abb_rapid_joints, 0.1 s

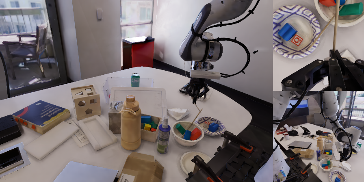R joints -22 35 -10 -118 14 140 3, 454 -268 146, -15 17 -97, 74 68 1, 4. Camera 34 517 650, 66 -59 -48, -65 -76 3
MoveAbsJ [-22.2,35.3,-9.6,-117.5,14.3,139.9,3.4], vmax, fine, tool0;
g_MoveTo 4.0;

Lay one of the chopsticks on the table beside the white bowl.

MoveAbsJ [-21.9,33.3,-10.1,-119.5,12.5,138.7,2.7], vmax, fine, tool0;
g_MoveTo 0.2;
